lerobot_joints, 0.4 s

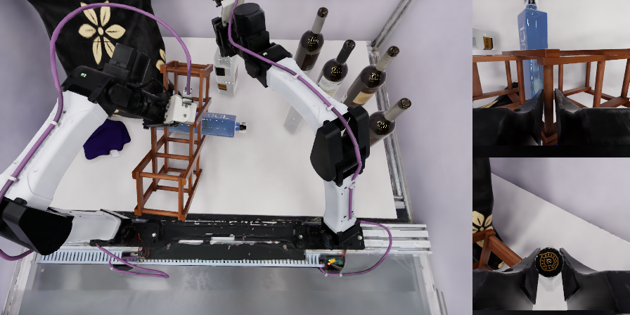R joints 31 122 110 -8 1 -1, 538 20 242, 80 48 -35, 52 -85 1, 28. L joints -20 85 82 -66 31 74, 281 138 219, 11 -59 -80, -97 11 -21, 12. Camera -32 -23 830, 33 0 -94, 1 -100 0
{"right_j1.pos": 30.8, "right_j2.pos": 122.2, "right_j3.pos": 109.5, "right_j4.pos": -7.8, "right_j5.pos": 0.9, "right_j6.pos": -1.1, "right_grip.pos": 33, "left_j1.pos": -20.1, "left_j2.pos": 84.8, "left_j3.pos": 82.0, "left_j4.pos": -65.8, "left_j5.pos": 31.2, "left_j6.pos": 73.9, "left_grip.pos": 15}

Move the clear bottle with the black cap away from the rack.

{"right_j1.pos": 29.6, "right_j2.pos": 118.8, "right_j3.pos": 115.9, "right_j4.pos": -20.2, "right_j5.pos": 1.5, "right_j6.pos": -1.8, "right_grip.pos": 0, "left_j1.pos": -20.1, "left_j2.pos": 84.8, "left_j3.pos": 82.0, "left_j4.pos": -65.8, "left_j5.pos": 31.2, "left_j6.pos": 73.9, "left_grip.pos": 0}
